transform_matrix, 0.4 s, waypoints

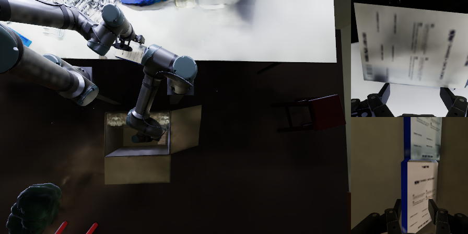R -405 -134 41, -2 -67 -74, -3 -74 67, 52. L 228 -22 779, 20 -4 -98, 21 98 1, 88. Camera -246 -202 1634, 4 -7 -100, -1 -100 7
right matrix: 0.999 -0.025 -0.019 -0.405 -0.031 -0.743 -0.669 -0.134 0.003 0.669 -0.743 0.041; gripper: 0.052
left matrix: -0.959 0.206 0.196 0.228 0.203 0.978 -0.036 -0.022 -0.199 0.005 -0.980 0.779; gripper: 0.088

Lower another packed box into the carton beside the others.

right matrix: 0.999 -0.027 -0.018 -0.406 -0.033 -0.743 -0.669 -0.149 0.004 0.669 -0.743 0.041
left matrix: -0.980 0.026 0.199 0.210 0.027 1.000 -0.001 -0.008 -0.199 0.005 -0.980 0.779
